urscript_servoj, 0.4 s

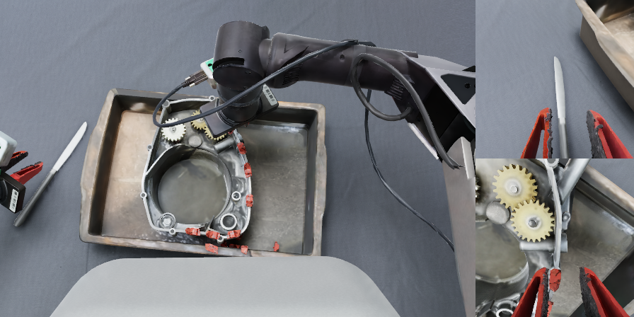R joints 33 171 -91 -12 -90 54, 462 -33 138, 4 -2 -100, 45 -89 4, 21. L joints -7 107 -56 70 26 -53, 421 309 98, 63 -44 -64, -57 -82 0, 29. Camera 147 7 885, 33 -5 -94, -3 -100 4
servoj([0.5757, 2.9806, -1.5891, -0.2063, -1.5705, 0.9501]) # right
rq_move(200) # right
servoj([-0.1309, 1.8625, -0.9735, 1.2203, 0.4515, -0.9195]) # left
rq_move(179) # left

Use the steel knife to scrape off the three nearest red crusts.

rq_move(199) # right
servoj([0.0203, 1.9140, -1.0204, 1.6391, 0.4840, -1.2841]) # left
